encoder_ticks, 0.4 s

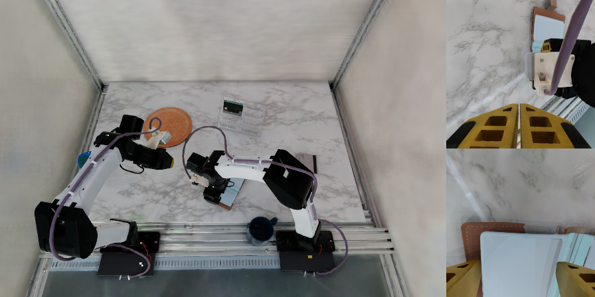R joints 61 114 77 -53 1 -8, 180 2 17, 2 -2 -100, 92 -38 2, 56. L joints -9 72 58 -59 36 3, 227 161 163, 11 -63 -77, -35 -75 56, 0. Camera -173 -10 954, 51 -1 -86, -1 -100 1
2745,3342,2921,1443,2062,1957,56,1942,2871,2704,1380,2455,2077,0

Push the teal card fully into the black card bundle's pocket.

2745,3342,2921,1442,2063,1957,55,1942,2871,2704,1380,2455,2077,0
